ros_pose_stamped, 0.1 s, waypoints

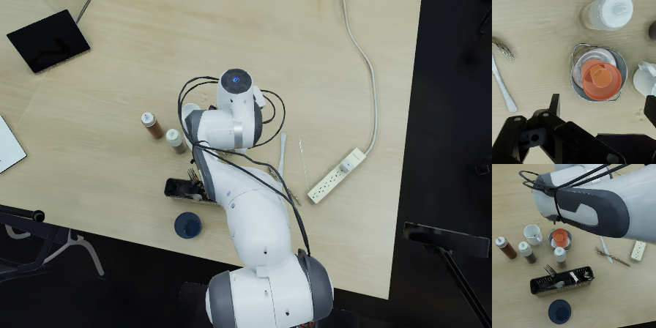R 670 236 218, 2 8 -100, 20 98 9, 88. Camera 286 120 1284, 25 4 -97, 16 -99 0
pose: {position: {x: 0.6704, y: 0.2356, z: 0.2180}, orientation: {x: 0.103, y: 0.994, z: 0.043, w: 0.004}}
gripper: {position: 0.0878}

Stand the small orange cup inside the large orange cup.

finished: true
